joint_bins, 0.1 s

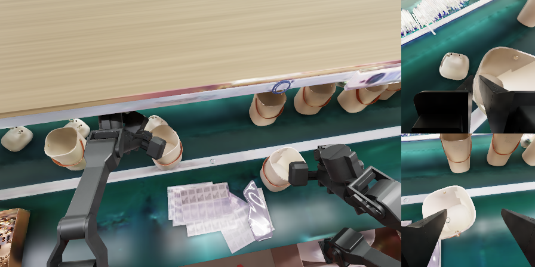R joints 26 51 50 -53 20 26, 236 -260 183, 64 -7 -76, -11 -99 0, 85. L joints -5 98 75 -30 21 25, 434 212 149, 53 -40 -75, -61 -80 0, 6. Camera 55 101 822, 46 -8 -88, -17 -99 0

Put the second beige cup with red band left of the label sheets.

128 128 128 128 128 128 255 128 128 128 128 128 128 0
